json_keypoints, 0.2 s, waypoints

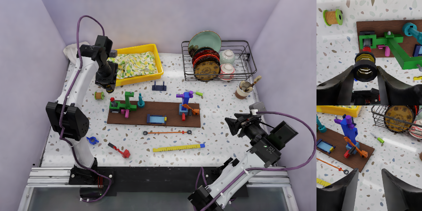R 190 -294 247, 88 42 -21, 43 -90 -1, 39. L 370 232 203, 29 0 -96, -7 -100 -2, 38. Camera -159 8 966, 49 -1 -87, 0 -100 1
{"right": {"points": [84.5, -344.1, 273.0, 177.5, -266.8, 247.5, 203.0, -320.2, 247.2]}, "left": {"points": [335.7, 231.6, 318.2, 368.0, 202.8, 202.6, 372.1, 260.3, 203.8]}}

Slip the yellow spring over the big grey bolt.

{"right": {"points": [84.5, -344.1, 272.4, 177.0, -265.9, 247.1, 203.1, -320.1, 246.8]}, "left": {"points": [332.3, 233.4, 291.4, 362.6, 210.1, 175.6, 364.4, 253.4, 175.4]}}
